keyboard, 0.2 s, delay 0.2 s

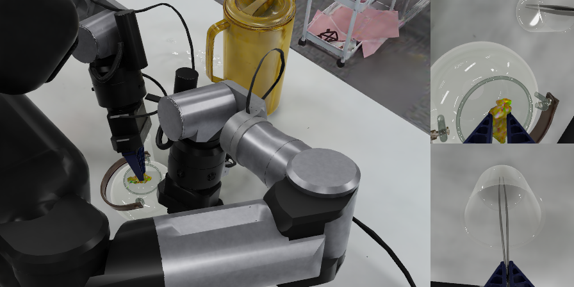R -54 849 464, -11 98 -18, 85 0 -53, 5. L -140 836 602, 22 88 -41, -8 -41 -91, 14. Camera 946, 0 78 63, 100 0 0

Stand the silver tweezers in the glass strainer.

R> a1 s1 x5
